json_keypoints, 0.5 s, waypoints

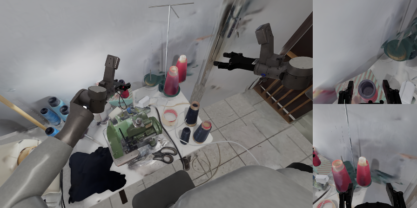R 453 -403 364, 88 30 -38, 32 -95 -1, 67. L 650 -1 209, 62 -51 -60, -67 -74 -7, 60. Camera 123 65 815, 47 -23 -85, -44 -90 0
{"right": {"points": [347.9, -438.7, 409.3, 439.3, -362.0, 364.2, 467.0, -444.0, 363.7]}, "left": {"points": [575.6, 60.1, 281.0, 623.3, -30.1, 206.3, 676.7, 28.9, 211.7]}}

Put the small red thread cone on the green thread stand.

{"right": {"points": [348.1, -438.9, 409.0, 439.2, -361.3, 363.9, 467.4, -444.9, 363.4]}, "left": {"points": [568.0, 68.5, 261.8, 634.7, -13.6, 201.7, 660.7, 17.4, 201.8]}}
